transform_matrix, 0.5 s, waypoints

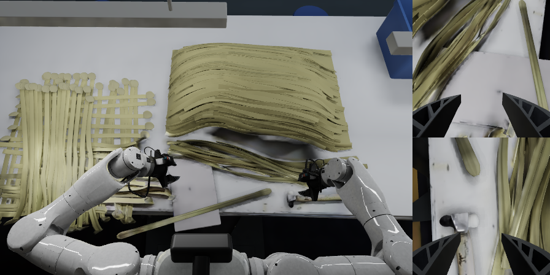R 318 -408 98, 1 30 -95, 100 -8 -1, 49. L 355 121 177, 16 -52 -84, -96 -29 0, 60. Camera 56 -13 1200, 40 1 -92, 1 -100 -1
right matrix: 0.083 0.996 0.014 0.318 0.951 -0.084 0.298 -0.408 0.298 -0.012 -0.954 0.098; gripper: 0.049
left matrix: 0.249 -0.956 0.155 0.355 -0.804 -0.294 -0.516 0.121 0.539 0.004 -0.842 0.177; gripper: 0.060

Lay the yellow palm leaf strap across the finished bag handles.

right matrix: 0.139 0.990 0.036 0.360 0.956 -0.143 0.254 -0.380 0.257 -0.001 -0.966 0.148; gripper: 0.050
left matrix: 0.250 -0.956 0.154 0.355 -0.804 -0.293 -0.516 0.121 0.539 0.005 -0.842 0.177
